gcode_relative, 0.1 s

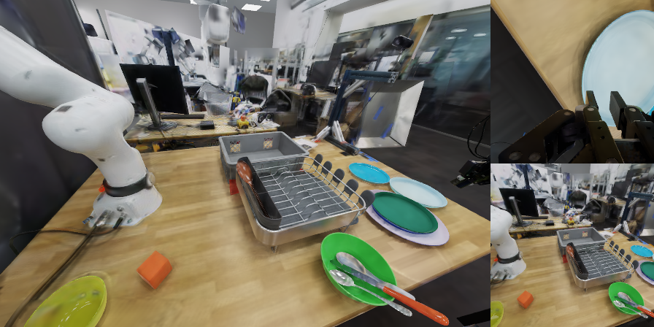R 482 -406 86, 24 35 -90, 45 79 43, 20. Camera 272 552 469, 80 -25 -55, -28 -96 2

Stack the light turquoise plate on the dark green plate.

G91 G1 X0.6 Y-0.8 Z-0.5 A-0.2 B-0.3 C0.0 S19.6
